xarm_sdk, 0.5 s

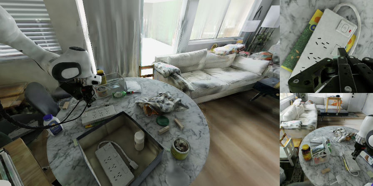R 483 50 118, -6 8 -99, 0 100 9, 0. Camera 231 -508 597, 67 46 -58, 58 -82 1
arm.set_servo_cartesian([483.0, 50.5, 117.6, 175.1, -3.3, -179.7])
arm.set_gripper_position(1)

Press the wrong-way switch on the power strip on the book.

arm.set_servo_cartesian([502.3, 38.9, 104.2, 175.7, -2.3, -178.7])
arm.set_gripper_position(0)
